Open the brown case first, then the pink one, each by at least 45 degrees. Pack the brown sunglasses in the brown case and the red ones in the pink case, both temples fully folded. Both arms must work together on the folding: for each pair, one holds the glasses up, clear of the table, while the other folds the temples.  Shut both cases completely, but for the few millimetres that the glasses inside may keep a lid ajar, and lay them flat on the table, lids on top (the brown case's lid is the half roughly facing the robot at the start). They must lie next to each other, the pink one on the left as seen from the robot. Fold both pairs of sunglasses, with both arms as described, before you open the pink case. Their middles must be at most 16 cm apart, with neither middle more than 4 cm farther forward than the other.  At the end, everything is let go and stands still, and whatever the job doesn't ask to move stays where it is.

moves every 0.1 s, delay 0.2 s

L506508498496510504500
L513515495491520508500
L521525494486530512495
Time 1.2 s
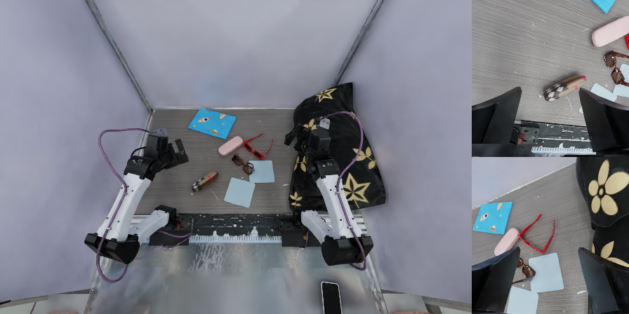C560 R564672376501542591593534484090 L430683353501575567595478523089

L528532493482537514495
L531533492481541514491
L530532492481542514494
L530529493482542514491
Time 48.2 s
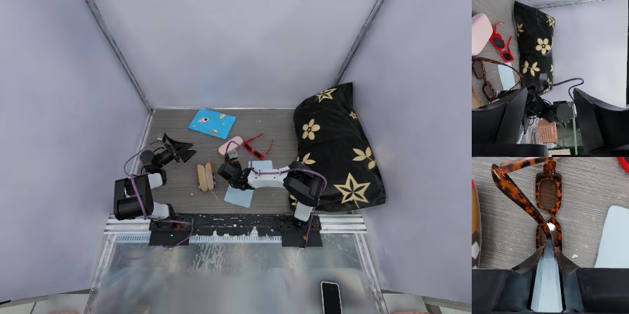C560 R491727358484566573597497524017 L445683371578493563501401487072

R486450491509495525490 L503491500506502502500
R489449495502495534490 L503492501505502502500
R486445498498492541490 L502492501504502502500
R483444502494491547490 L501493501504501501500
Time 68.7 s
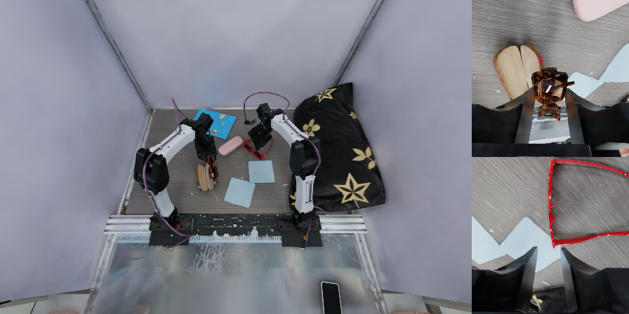C560 R526717391471595511570513570037 L464710369516598511596482523045

R504501491496494493500 L489500490494499508490
R502500490495496495500 L490500491495499506490
R501501489495497496500 L492500493495499505490
R501501489495498496500 L493500493495499504490
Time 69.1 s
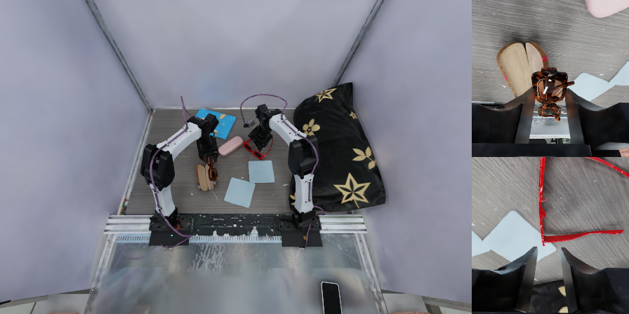C560 R529719392480597511564505577037 L464712368506600504598494521045

R500502489495498497500 L494500494496499504490
R501502491495499497500 L496501496497499503490
R502501494497499498500 L497502497498499502490
R502500497
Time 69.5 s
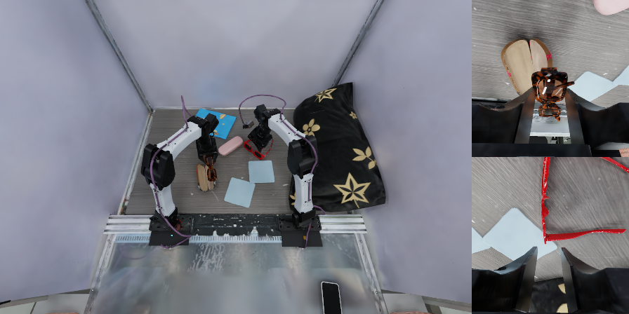C560 R529719391482598509562505578037 L462712367503600502598497521045

R501499498
hold
hold
hold
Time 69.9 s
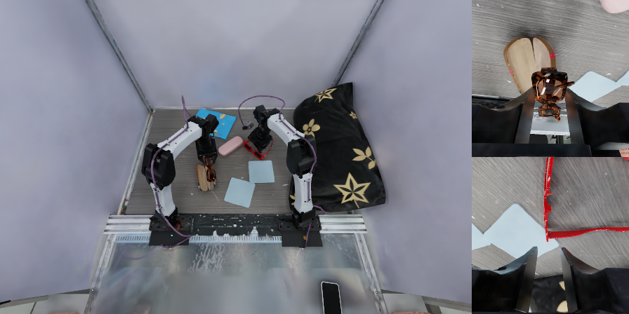C560 R530720389484599505562506578037 L462712366501600500598499521045

L492501498
L483503495500500501490
L476504491500499501490
L472503488500498501490
L480497497504499499490
L490493506508500497490
L498502509508501497490
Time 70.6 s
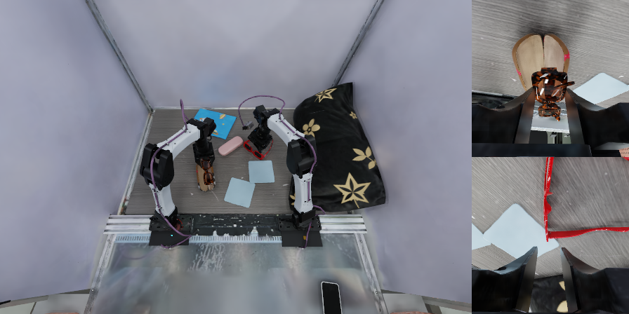C560 R530720389484599505562506578037 L458715363498600495597503523045

L498514507506502498490
L497522504504501499490
R500498501 L497525503504501499490
R500498501 L496527502502501499490
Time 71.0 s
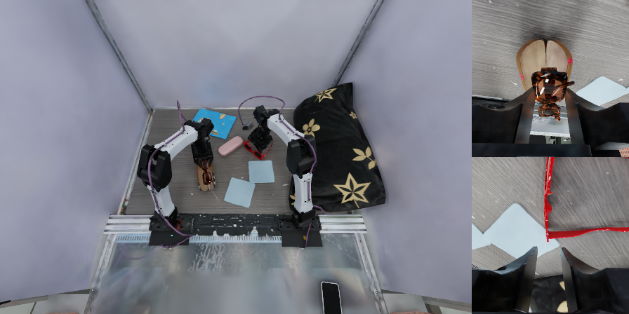C560 R530720389484599505562506578037 L456717364499600499597501524045

R500498501 L495528499501501500490
R500498501 L492520497499500502490
R500497501 L489514496498498504490
R500498500 L496508498498498508490
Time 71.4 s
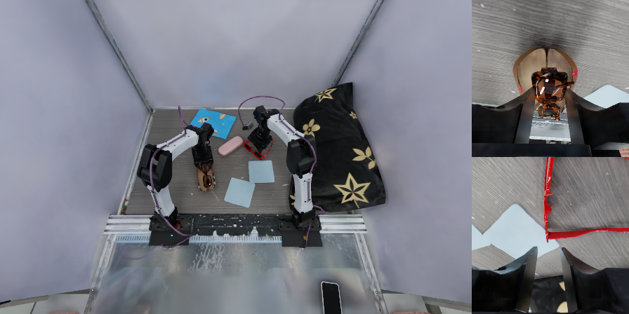C560 R530720389484599505562506578037 L455723363499600499597501524045

L503507500497499512490
L509507501496499515490
L515505502496500516490
L512502499496500517490
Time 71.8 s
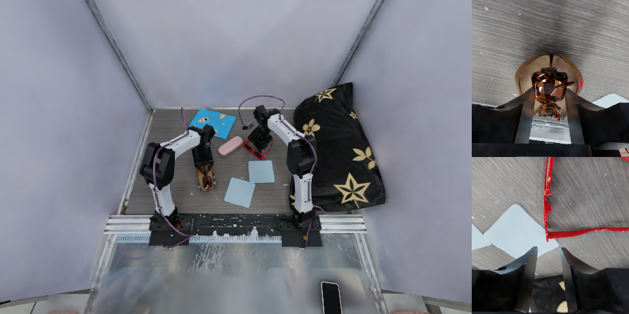C560 R530719389483598506562506579037 L455727363492600497596508525045

L506500498496499518490
L504500499496499516490
L504501500497500514490
L500501498497500511490
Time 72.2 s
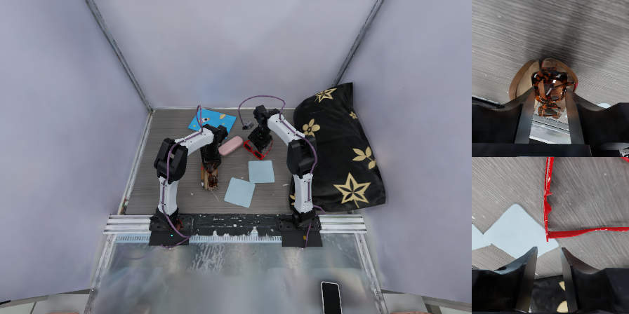C560 R530719389483598506562506579037 L461729365480598495595520523045

L497499497498500507490
L494498495498500505490
L494497496499500504490
L494498497499500503490
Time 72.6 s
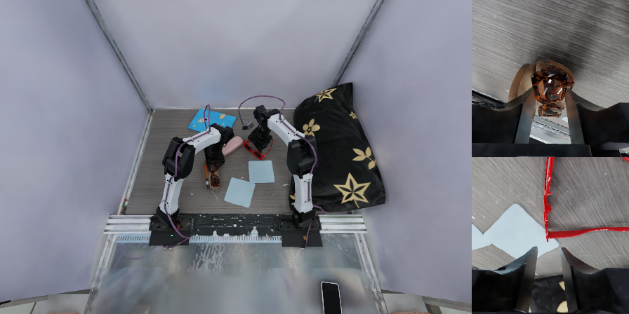C560 R530719389483598506562506579037 L464730366471596493593530523045

L495498497
L496498497
L497499498
L498499499
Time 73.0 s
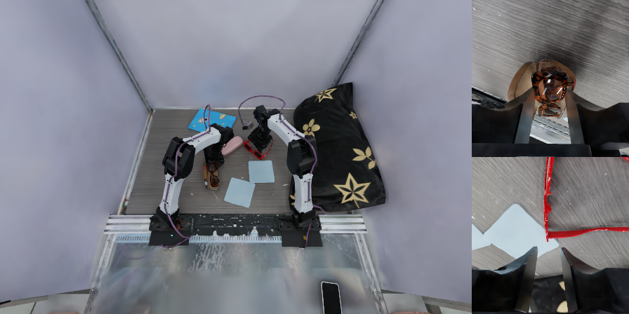C560 R530719389483598506562506579037 L463730366469595493592531523045

hold
hold
hold
hold
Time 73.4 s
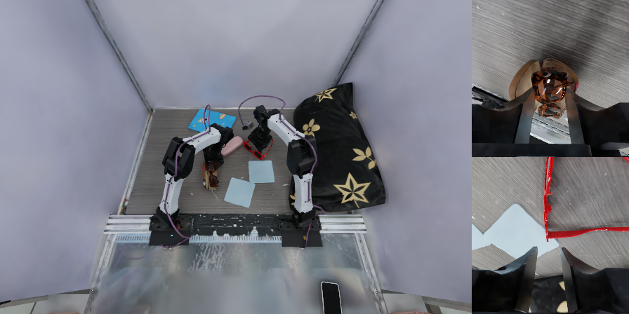C560 R530719389483598506562506579037 L462729365468594492592533522045

L498498496498500501514
L495496492496499502508
L501486494497499501506
L508477498
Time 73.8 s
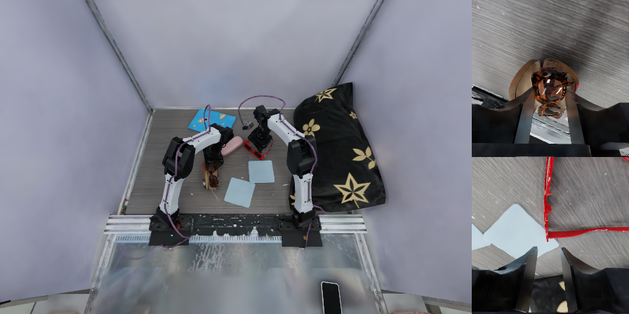C560 R530719389483598506562506579037 L462729365468594492592533522049

L519470503502500494500
L526468504504501489500
L517472491503503484512
L509471480504503479512
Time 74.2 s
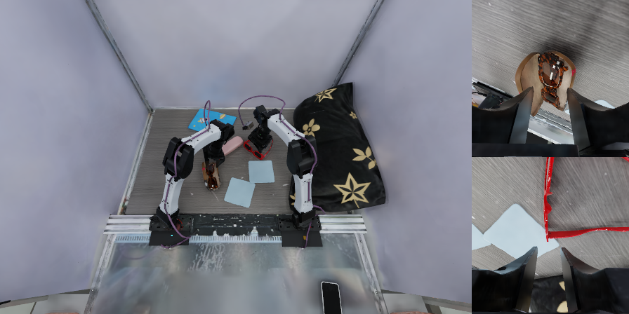C560 R530719389483598506562506579037 L464723367468595493592532523052

L500474478504502477526
L498478484505502478518
L499487494505501480513
L499498499503501484500
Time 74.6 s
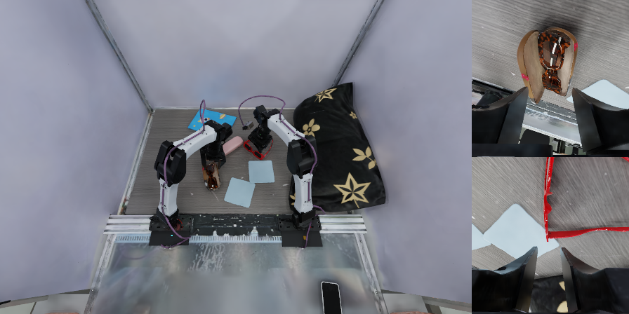C560 R530719389483598506562506579037 L464716360479598495595521521074

L501502500502501487500
L502499501503501488508
L501495502504501488508
L499494502504500488506
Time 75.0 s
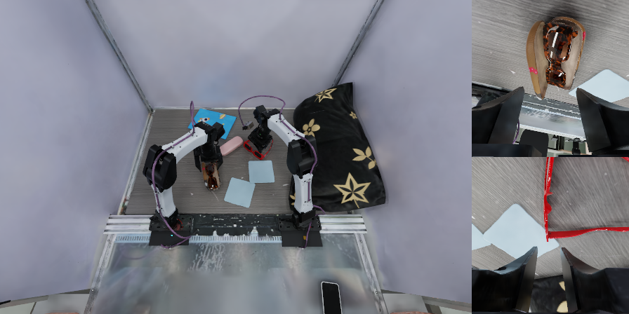C560 R530719389483598506562506579037 L461715358488599496597513522081

L497493502504500488500
L500495502504500490500
L503496502503501491500
L506496503503501492500
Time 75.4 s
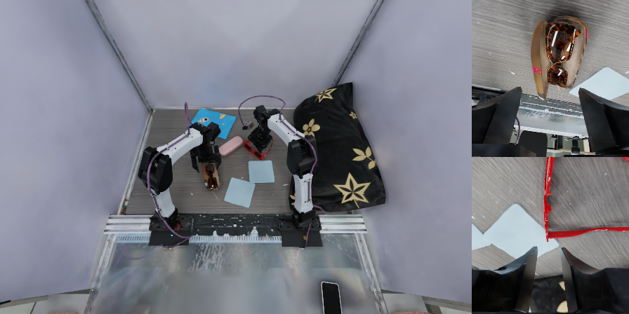C560 R530719389483598506562506579037 L459715357494600497597507523088

L506497504503501493500
L505497503503501494500
L504497503502501494500
L504497503502501495500
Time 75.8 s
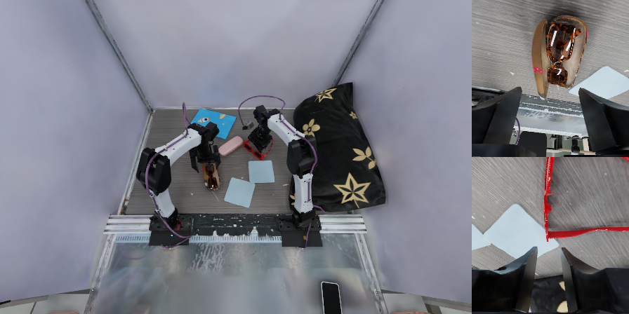C560 R530719389483598506562506579037 L459714357496600498597505523088

L503497503502501496500
L502499501
hold
hold
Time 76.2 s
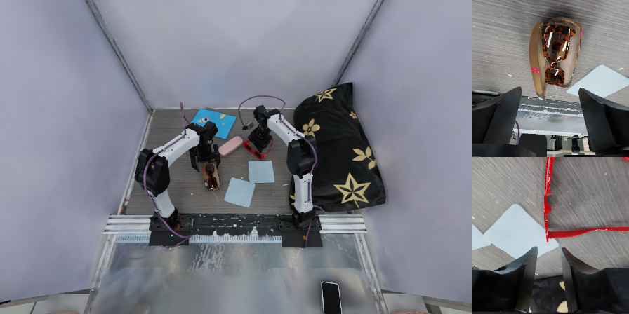C560 R530719389483598506562506579037 L460714358500600500597500523088

hold
hold
L502512502500499500500
L505524504501498500500
L509528504
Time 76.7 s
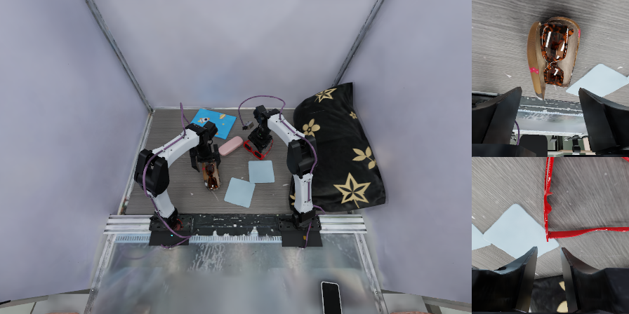C560 R530719389483598506562506579037 L460714358501600500597499522088

L513527504500498500500
L520522509501498499500
L525521512501499499500
L522527508
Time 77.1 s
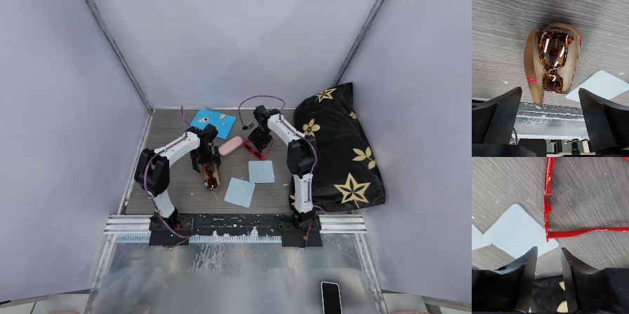C560 R530719389483598506562506579037 L461718358502600502597498523088

L517532506
L510535503499499501500
L503539496497499502500
L502531494496499502500
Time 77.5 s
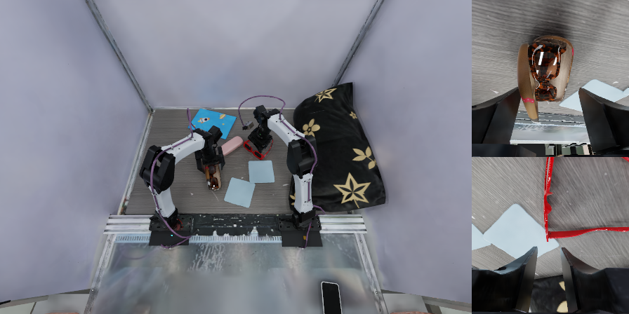C560 R530719389483598506562506579037 L465725361503600503597497523088

L503522496497499502500
L505512499
L505509500
L504509498
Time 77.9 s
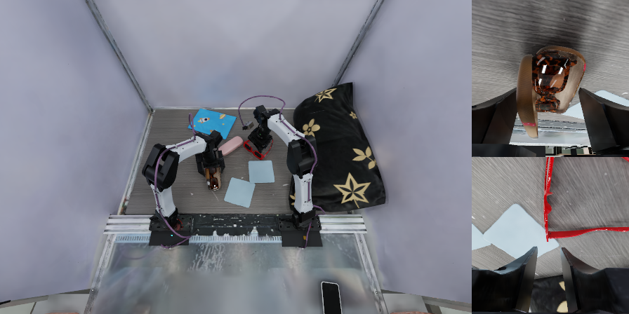C560 R530719389483598506562506579037 L465731360502600501597498523088

L504509497
L503508497
L503505498
hold
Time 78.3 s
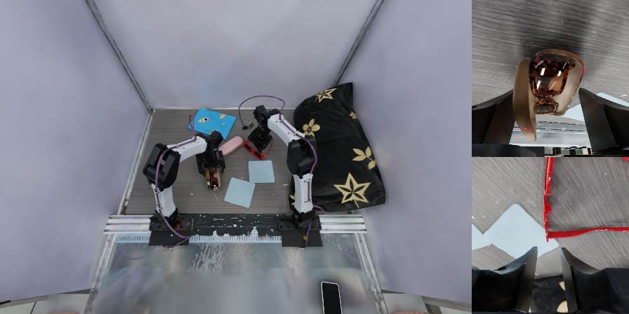C560 R530719389483598506562506579037 L465733360501600501597499524088

hold
L501498501
L500498501
L500498501
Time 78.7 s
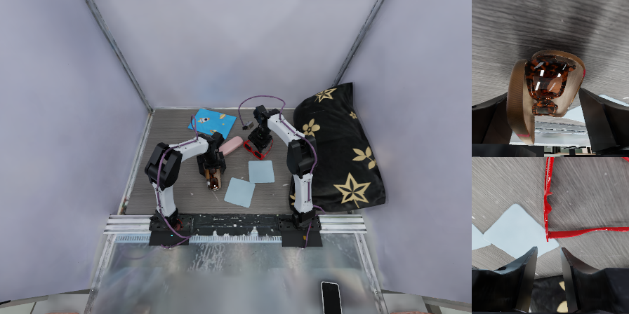C560 R530719389483598506562506579037 L466734359501600500597499524088

L501498501
L500498501
L500498501
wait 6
L501499500500500500491
L502499500500500500491
L502498500500500500485
L502498500500500500491
L502499499499500500485
L502500498499500500489
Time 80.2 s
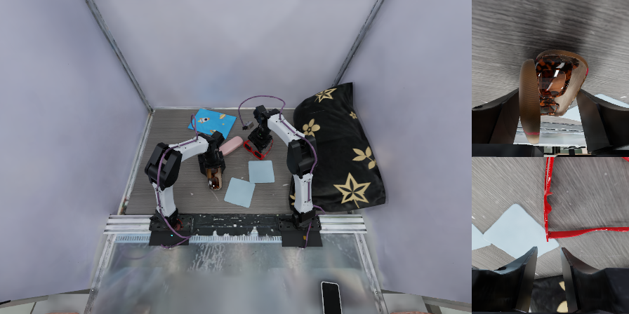C560 R530719389483598506562506579037 L466733360501600500597499524077

L502500497499500501485
L501500497499501501490
L501501497499501501487
L500501498499500501487
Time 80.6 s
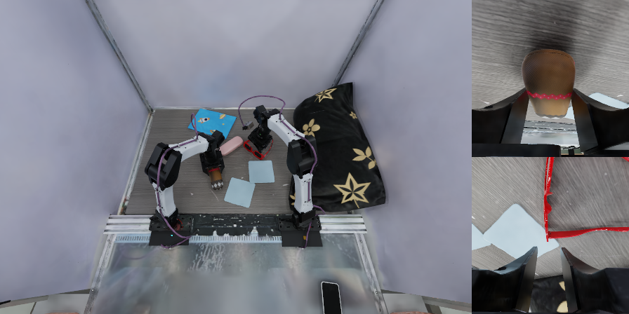C560 R530719389483598506562506579037 L467732360502600501597498524063

L500501498499500501487
L500501498
L500501498
L500501498
L499502498
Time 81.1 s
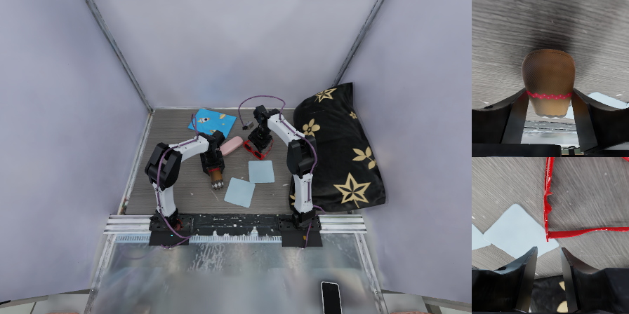C560 R530719389483598506562506579037 L467732360502600501597498524063

L498501499
L499501499
hold
hold
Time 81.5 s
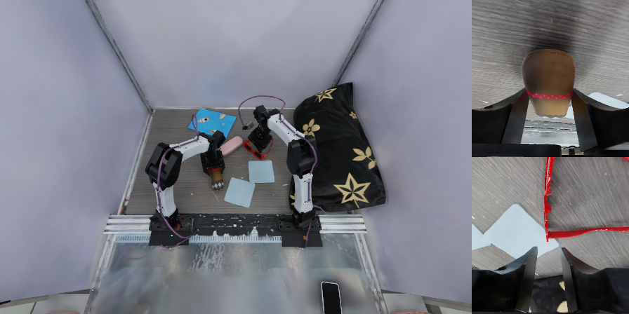C560 R530719389483598506562506579037 L468732360502600500597498523063

hold
L500502500
L500503501
L500503501
L500503501
L500503500
L500503500
L499503499
L499503499
L499503499
L499503499
L499503499
L499502499
L499502499
L499502499
L499502500
L499502499
R493511503500500501500 L497502496498500501519
R487523506501500502500 L495502492497500502520
R485530506 L495491493497500502517
R484534504 L497476495
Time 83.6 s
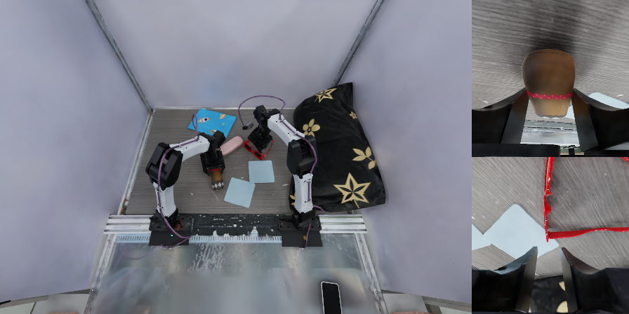C560 R529720390483598506562505579037 L467733360501600499597499524071

R486530501499500502500 L501464501502500499500
R488526500499500502500 L504457507504500497500
R491517500 L505462508505500496500
R493510500 L503468506505500496500
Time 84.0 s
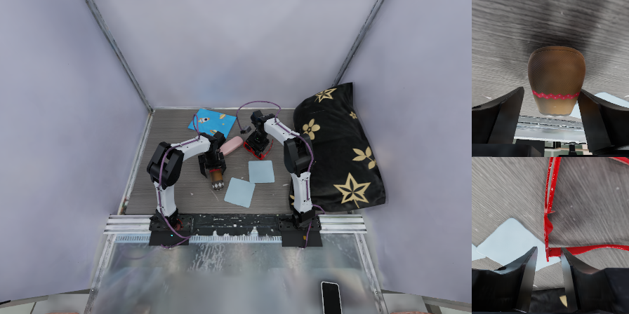C560 R527729390483598505561506579037 L466732358499600495597503524081

R493505500 L501473503505500497500
R494502500 L501476502504500497500
R494502499 L502476503505500497500
R495502498 L502477504505500497500
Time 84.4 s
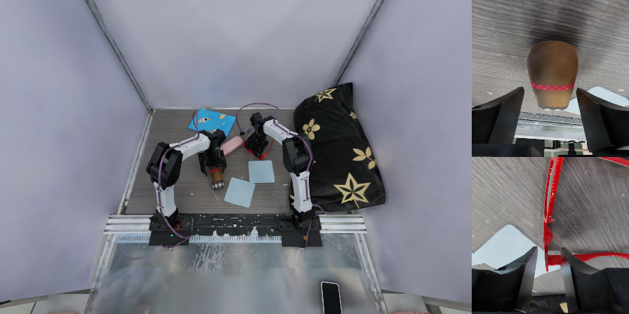C560 R526732390483598505561507579037 L467729359499600496597502524081

R496502498 L502478504505500497500
R497502498 L502484505504500497500
R499502499 L501493502
R500502499
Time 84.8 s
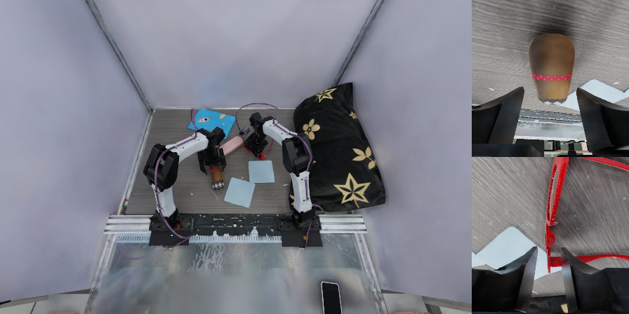C560 R525732390482598505561507579037 L467724360501600500597499524081

L499504499
L500504500
L500504500
L500504500
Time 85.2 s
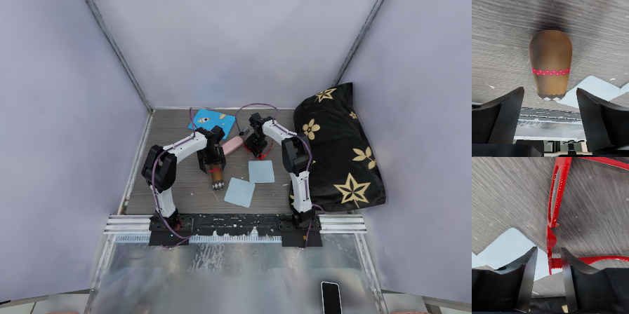C560 R525733390482598504561508579037 L467722360502600501597498524081

L500504500
L500504500
L500504500
L500504500
L500504500
L500504500
L500503500
L500502500
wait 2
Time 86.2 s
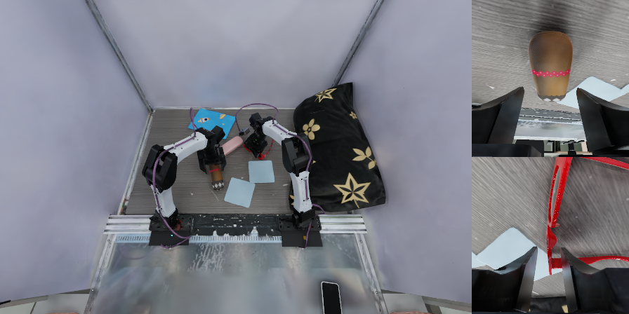C560 R525733390482598504561508579037 L467723360502600500597498524081

hold
R500499500500500500463
R500499501500500500463
R500500500500500500475
R500499501
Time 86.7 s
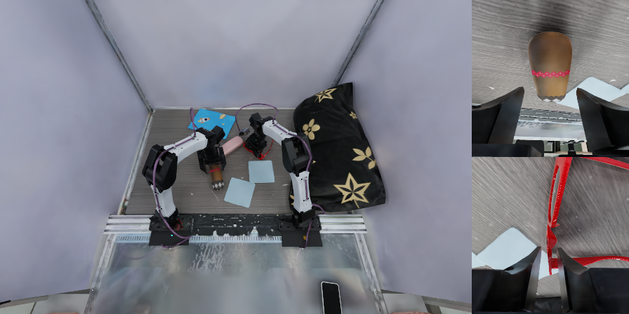C560 R525733390482598504561508579015 L467723360502600500597498524081

hold
R500500501
R500500501
R500500500
R500499500
R500499501
R490486501502503507497 L511486512509500493500
R479473501503507514497 L521473524519500486500
R467452493505511527497 L531450534530500478495
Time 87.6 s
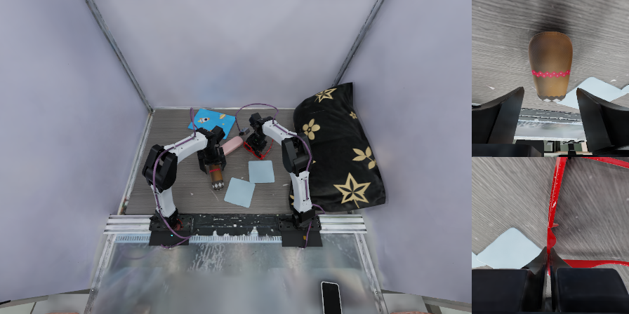C560 R525733390481598504561508579004 L467723360502600500597498524081

R459432485508513537497 L536428540539500472495
R453417479510513545497 L541411542544500468492
R447409481512511551497 L543406542546501467495
R447422483510507551497 L540414536542501469492
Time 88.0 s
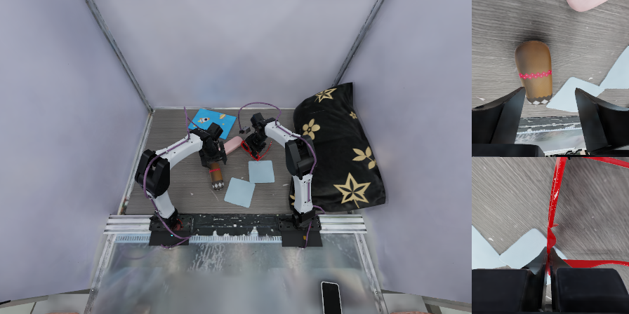C560 R519726385465593506566520573004 L472714366517596522595479521076

R451438480507503548497 L537420532539501471495
R460457482504500538497 L530435524531501476500
R467468485503498530497 L525444519526501480500
R475471494504497521497 L518456513519501485500
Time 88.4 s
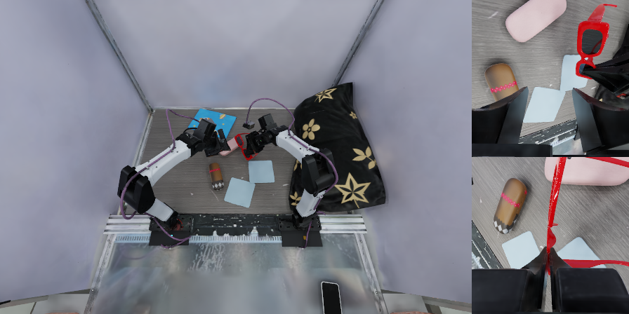C560 R507709377431571517560542568004 L481695374539575553587450508068

R483474499506497515497 L513465509514501489500
R489475503507498511497 L510471506510500492500
R493479502506499508497 L509473504508501493500
R495481501506499506497 L508475503508501493500
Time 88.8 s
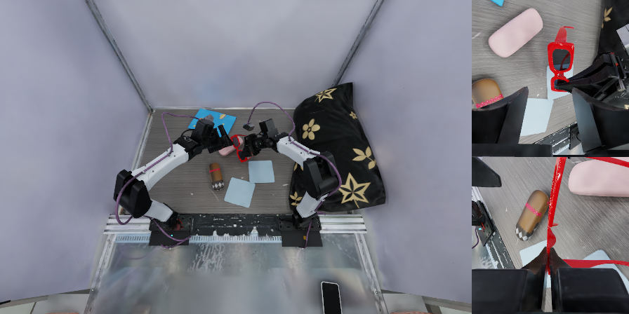C560 R501706374421559515552553567004 L484689377545564562582442501068

R497483500505499505497 L507475503508500493500
R497484500505499505497 L506477503507500494500
R498489500504499503497 L505483502505500496500
R499496501 L502492502
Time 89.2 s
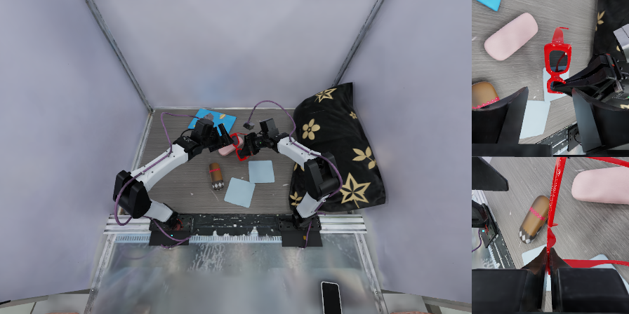C560 R500703374418555517550553569004 L485685378547560564580440498068

hold
R501504500
R501504500
R501503500
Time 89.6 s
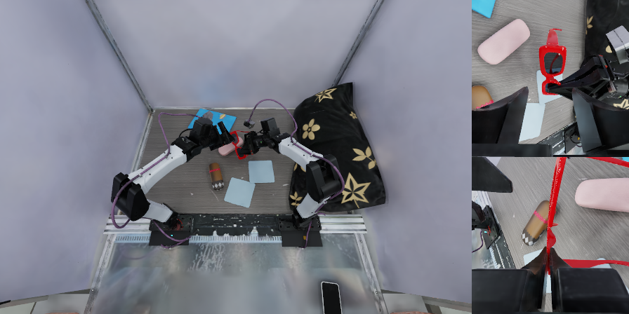C560 R499700374417552518548552571004 L486682378549556566578437496068

R501503500
R501503500
R500503500
R501503500
R501503500
R500503500
R501503500 L500503500
R501503500 L500503499
R500503500 L499503499
R501503500 L499502499
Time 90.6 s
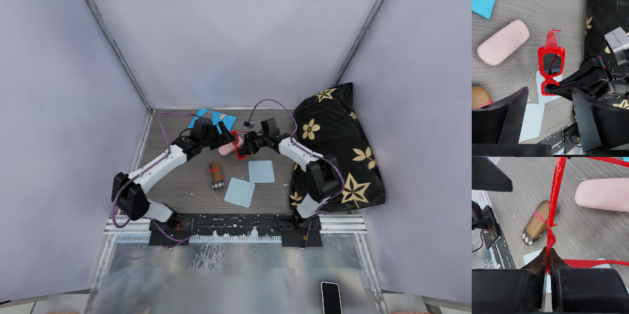C560 R499700374417552518548552571004 L486682378549556566578437496068

R500503500
R500502500
R500502501
R500502501
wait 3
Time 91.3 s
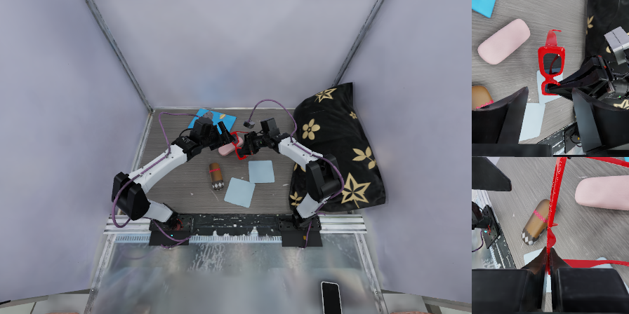C560 R500701374417553517548552570004 L486682378549557566578437496068

hold
L508506508502500500500
L516512517503500500500
L520517522503500500500
L521517524504499499500
L517509523505499499500
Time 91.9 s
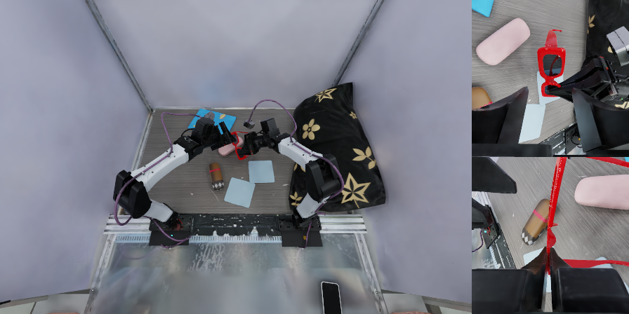C560 R500701374417553517548552570004 L487684379549557566578438496068

L515502523506498498500
L510495518506498498500
L507492514505498498500
L504490510505499498500
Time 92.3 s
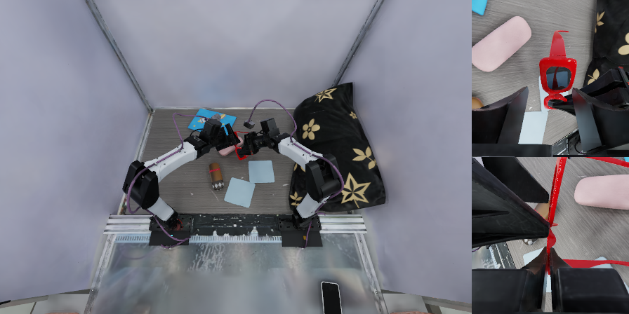C560 R500701374417553518549552570004 L493693384548560564580439497068

L503488508505499498500
L503490508505499498500
L502492507504499498500
L502493506504499499500
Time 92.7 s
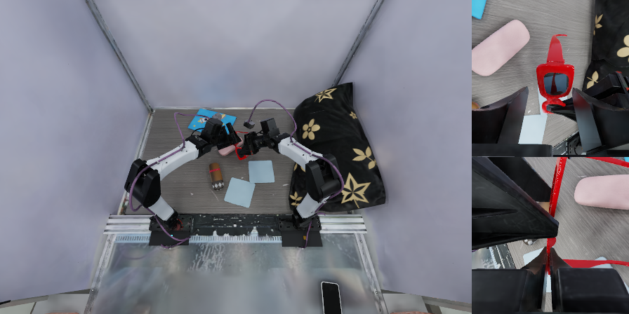C560 R500701374417553518549552570004 L493693385549559564579439496068

L501494505503499499500
L500497503
hold
hold
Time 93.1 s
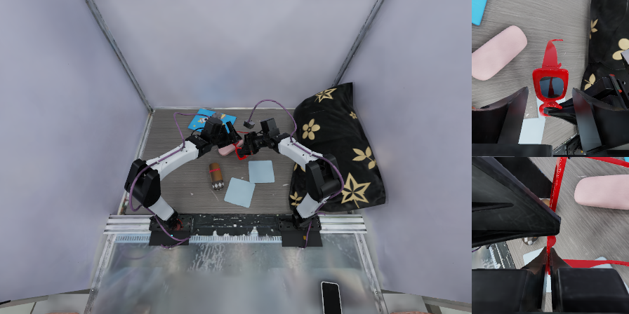C560 R500701374417553518549552570004 L494691387549556567578438495068

L500502499
L499502499
L500502499
L500502499
L500502499
L500502499
L500502499
L500502499
L500501499
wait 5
L499501499499500501461
L499501499499500501461
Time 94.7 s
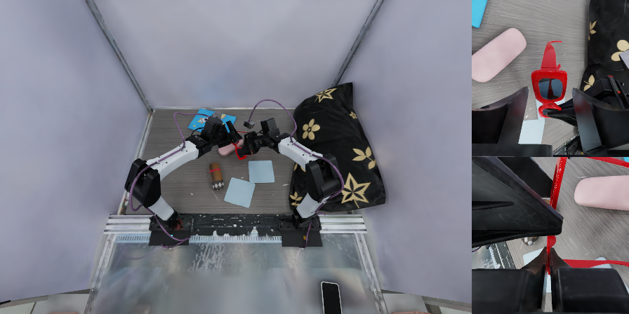C560 R500701374417553518549552570004 L494691387549556567578438495068

L499501499499500500472
L500500499500500500485
L500500499500500500485
L500500500500500500485
